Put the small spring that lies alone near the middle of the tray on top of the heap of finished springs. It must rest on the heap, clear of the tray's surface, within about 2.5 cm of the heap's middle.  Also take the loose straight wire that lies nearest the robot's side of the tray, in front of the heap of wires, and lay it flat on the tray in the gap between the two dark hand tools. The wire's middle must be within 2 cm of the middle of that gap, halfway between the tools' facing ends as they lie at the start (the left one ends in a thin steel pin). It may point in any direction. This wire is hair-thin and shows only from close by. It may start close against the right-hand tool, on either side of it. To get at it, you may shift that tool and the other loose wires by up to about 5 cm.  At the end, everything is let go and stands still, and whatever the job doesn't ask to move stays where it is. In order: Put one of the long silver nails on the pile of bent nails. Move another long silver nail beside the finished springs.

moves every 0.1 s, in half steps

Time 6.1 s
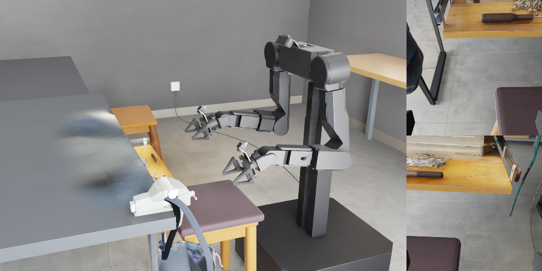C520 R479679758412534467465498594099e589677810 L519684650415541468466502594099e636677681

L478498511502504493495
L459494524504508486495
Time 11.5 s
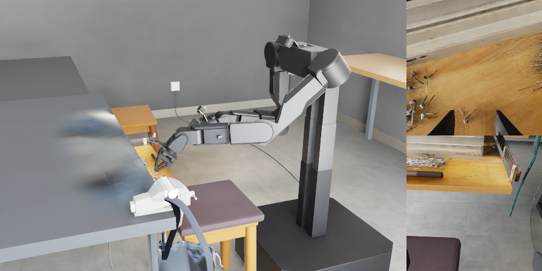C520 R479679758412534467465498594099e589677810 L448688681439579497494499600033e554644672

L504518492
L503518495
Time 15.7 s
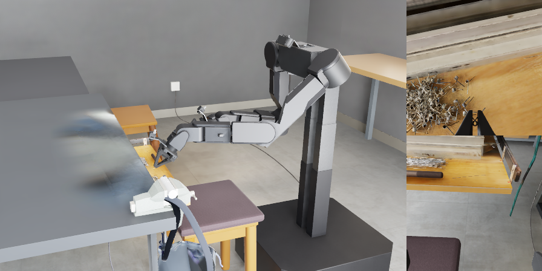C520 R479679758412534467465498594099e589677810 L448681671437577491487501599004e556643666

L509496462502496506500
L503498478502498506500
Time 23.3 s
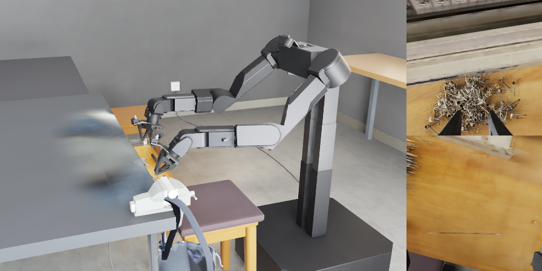C520 R433684742477596484443500582099e514641789 L450682660435575489483499599022e559643660

R501502497
hold
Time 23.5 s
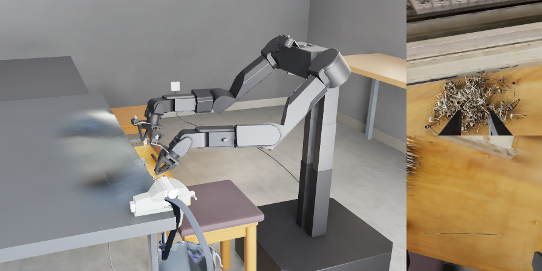C520 R433684742477596484443500582099e514641788 L450682660435575489483499599022e559643660

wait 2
R499512492 L516496499
R498522482 L535492497
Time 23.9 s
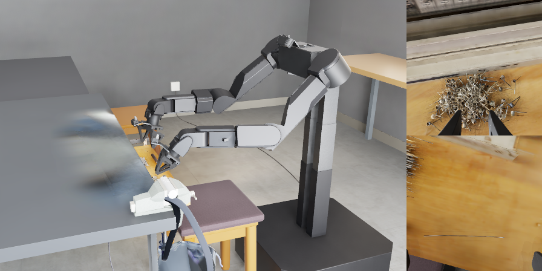C520 R433686741477596484443500582099e514641788 L452681660435576489483499598022e561644659

R501530483 L555492495
R498528488 L568492495
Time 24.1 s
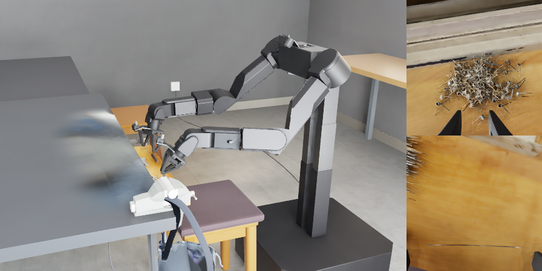C520 R434690739478596484442501582099e514641786 L458682658436576489482500598022e567648657

R493514498 L571488492
R494508502 L568480491
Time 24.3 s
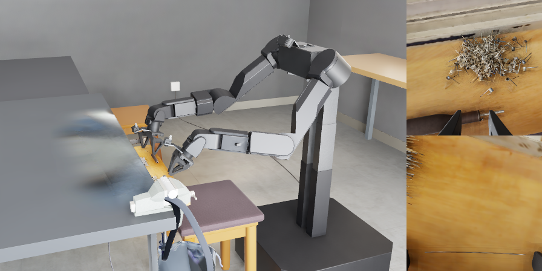C520 R434692739478596484442501582099e513641786 L463682658436576489483500598022e572652655

R496508501 L558482490
R499510503 L559486487
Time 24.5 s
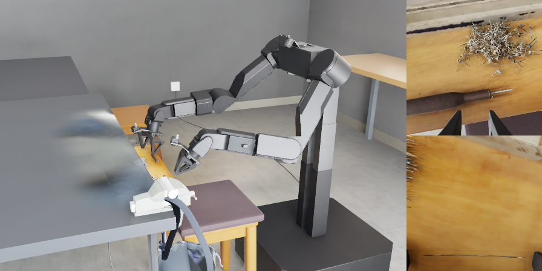C520 R433692739477596483442500582099e513640786 L471680655436576489483500599022e579655652

R499512503 L563490486
R499512503 L560494485
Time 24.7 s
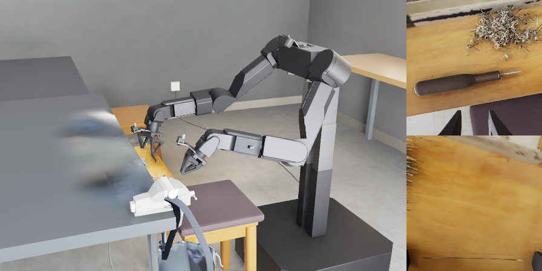C520 R433692738476596483442500582099e513640785 L477680653435575488483501598022e585657649

R503512503 L551496488
R504512505 L540494494
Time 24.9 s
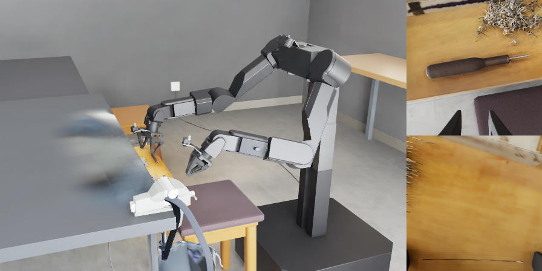C520 R433692738476596483442500582099e512639785 L482680652435575488483501598022e589658648

R504512505 L532492496
R504512505 L528496495
